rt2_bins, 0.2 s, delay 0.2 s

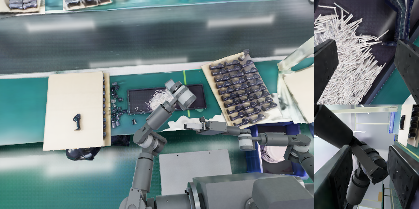R 316 131 186, 14 97 19, 2 19 -98, 32. L 491 146 71, 13 -15 -98, -86 -51 -3, 52. Camera 168 293 1139, 27 -2 -96, -8 -100 0

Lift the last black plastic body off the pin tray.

0 128 128 128 128 128 128 166 128 127 129 129 128 128 105
